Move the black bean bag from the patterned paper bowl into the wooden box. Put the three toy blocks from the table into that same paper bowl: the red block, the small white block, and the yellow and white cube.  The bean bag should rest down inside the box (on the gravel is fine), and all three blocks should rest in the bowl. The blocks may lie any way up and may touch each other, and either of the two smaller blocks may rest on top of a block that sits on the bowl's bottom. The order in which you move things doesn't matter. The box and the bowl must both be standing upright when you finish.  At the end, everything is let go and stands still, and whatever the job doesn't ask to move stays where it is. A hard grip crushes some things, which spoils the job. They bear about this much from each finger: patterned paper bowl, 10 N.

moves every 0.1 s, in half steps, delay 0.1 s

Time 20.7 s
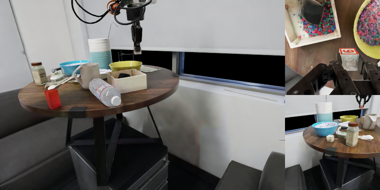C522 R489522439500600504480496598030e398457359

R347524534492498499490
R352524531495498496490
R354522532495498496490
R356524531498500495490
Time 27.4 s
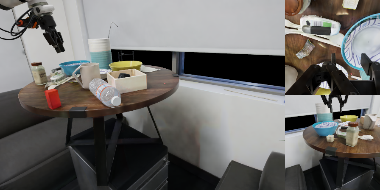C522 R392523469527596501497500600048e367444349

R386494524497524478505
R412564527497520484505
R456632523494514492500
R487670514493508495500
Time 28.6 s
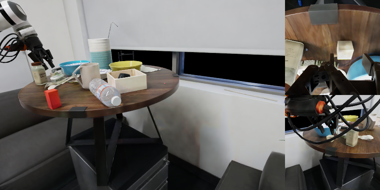C522 R369545473541591495513500599053e363450363

R501502496
R502504494
R502504494
R499502496
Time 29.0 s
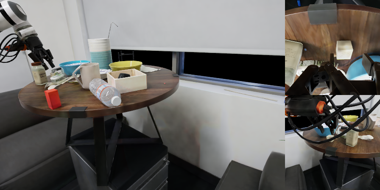C522 R370545473541591495513499599053e363450362

hold
hold
hold
hold
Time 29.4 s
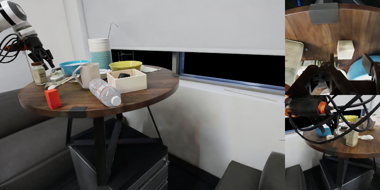C522 R370545472541591495512499599053e363449362

hold
R504516499499494502500
R511530498499488502500
R518538496498488499500
R523540495498492499500
R522532497
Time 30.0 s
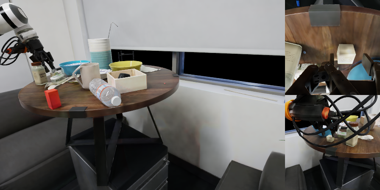C522 R371549472540592497509500600053e363449362

R519528500
R514518503
R509510505
R506504506
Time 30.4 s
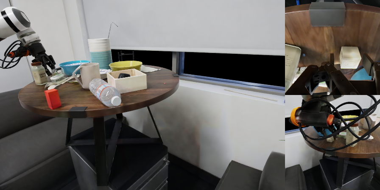C522 R372553471540592497508500600053e364449362

R506502506
R506502506
R506502506
R506502506
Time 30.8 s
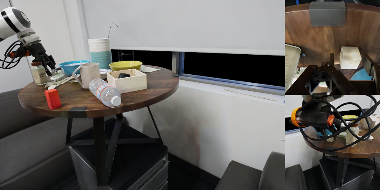C522 R373553471540592497508500600053e364449362

R504504506
R501504504
R499504504
R499504504
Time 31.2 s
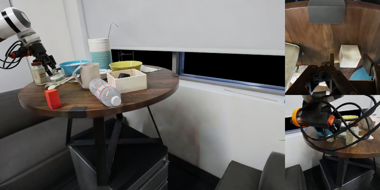C522 R374553471541591497507500600053e364450362

R499502504
R499500504
R499498504
R499498504
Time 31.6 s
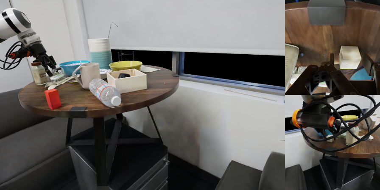C522 R373554472541591497507500600053e364450362

R499498504
R499498504
R499498504
hold
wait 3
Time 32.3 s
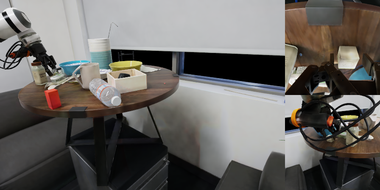C522 R373554472541591498507500600053e364450363

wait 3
R501498498500500500460
R501498496500500500460
R501498496500500500460
R501498498500500500460
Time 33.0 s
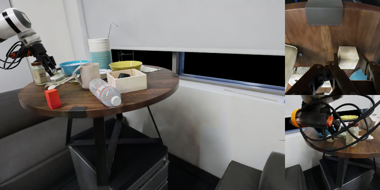C522 R373554472541591498507500600036e364450363

R499498497500500500469
R499498497500500500470
R499498497500500500470
R501498496500500500470
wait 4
R488472498
R477446498
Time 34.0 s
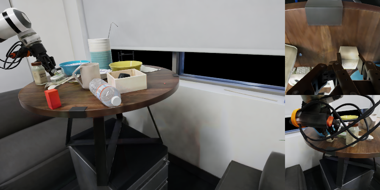C522 R373553472541591498507500600030e364450362

R465402498
R454370497
R486354493497494501490
R518354489497490501490
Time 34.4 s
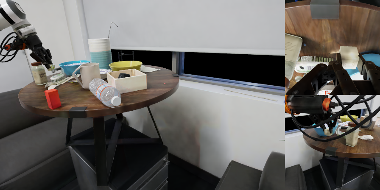C522 R370540473542591499506499600030e363448359

R573390485497484503490
R615426480497482503490
R645462478496482505490
R655486475498480506490
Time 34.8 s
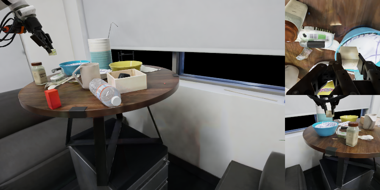C522 R381521472543590502498499600030e364445352

R654496477500478506490
R648498477502476505490
R643502477502476505490
R641508477504476506490
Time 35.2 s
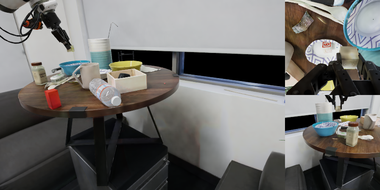C522 R404519469542591503489502599030e367444347

R636532479504478506490
R634554481505482504490
R617586485503486503490
R603612489503488503490
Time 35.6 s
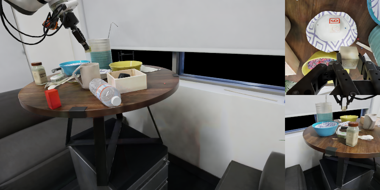C522 R428520465541591508478501598030e370444345

R575616498503492503490
R556612504503494503490
R529576508
R513542511
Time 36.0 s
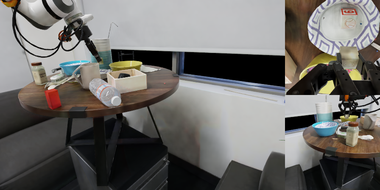C522 R442535462539591510475501597030e374445348

R505514510
R501502509
R502502507
R502502507
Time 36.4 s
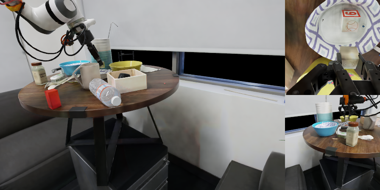C522 R444540463538592510474501597030e376446350

R502502505
R502504501
R500506500
R498504499
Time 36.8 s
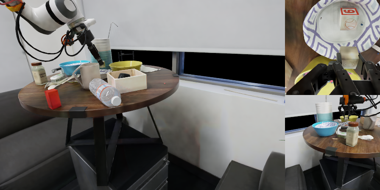C522 R444540464539591512473499596030e376446350

hold
hold
hold
hold
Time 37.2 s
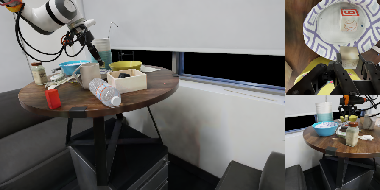C522 R444541464539591512473499596030e376446350

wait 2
R498520499
R494540500
R492554499
R492562499
R493554502
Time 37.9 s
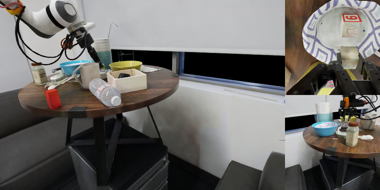C522 R443544463539591512472500596030e376446351

R495546502
R499528504
R499514504
R501506504
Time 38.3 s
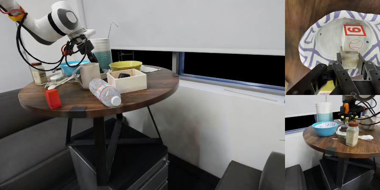C522 R442551463539591511472500596030e377447353

hold
hold
hold
hold
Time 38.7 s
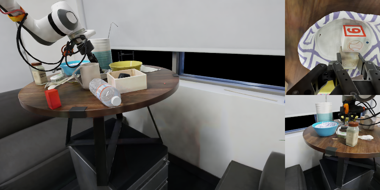C522 R442552463539591512472500596030e377447353

hold
R501502503500502500514
R502500501500502500510
R502500501500500500510
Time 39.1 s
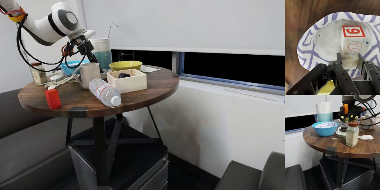C522 R442552463539591511473499596033e377447353

hold
hold
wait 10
R501468503
R500436500
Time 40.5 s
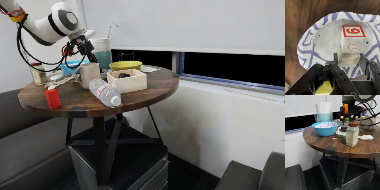C522 R442552463539591512474499596040e377447353

R496392486497498501500
R490356463494498504500
R475352419492490512500
R460362383488484517500
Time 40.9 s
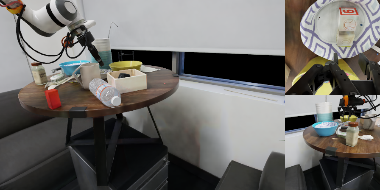C522 R444541465540591513472499596040e376446351

R452406344486478521500
R447446317486474523500
R445484299485472525505
R440502293485472526505
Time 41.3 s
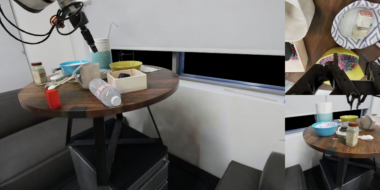C522 R442522450533594512463501593040e370442335

R436508294485470526506
R433506297486470527500
R431504301488470528500
R431502303491468526500
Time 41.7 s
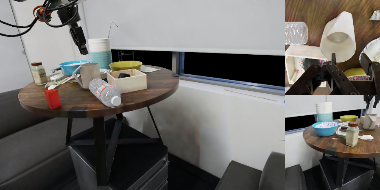C522 R438522423521598507450504587047e363442315

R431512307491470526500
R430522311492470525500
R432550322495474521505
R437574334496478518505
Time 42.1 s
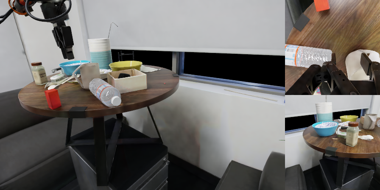C522 R432523392507600502437503577048e355447295

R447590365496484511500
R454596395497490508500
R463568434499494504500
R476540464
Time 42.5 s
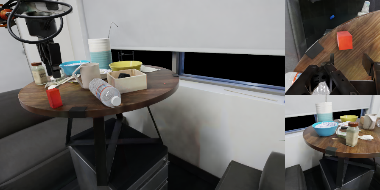C522 R426534374500600500431500573052e348454284

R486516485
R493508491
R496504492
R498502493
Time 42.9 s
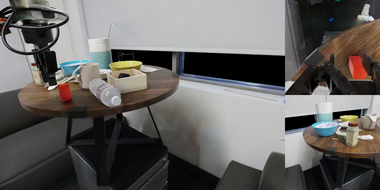C522 R424538371499600500430499572052e346456281

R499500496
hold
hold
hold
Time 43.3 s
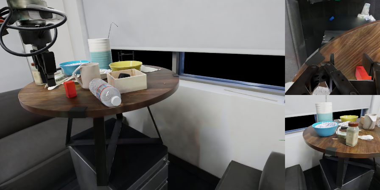C522 R424538370500600501430499572052e345457280

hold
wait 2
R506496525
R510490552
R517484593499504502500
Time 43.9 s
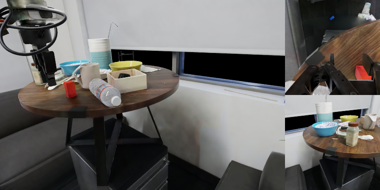C522 R424538371501600501430500571052e345456281

R521480628499506504500
R520494632496506505500
R520512621495506507500
R513516585494506506500
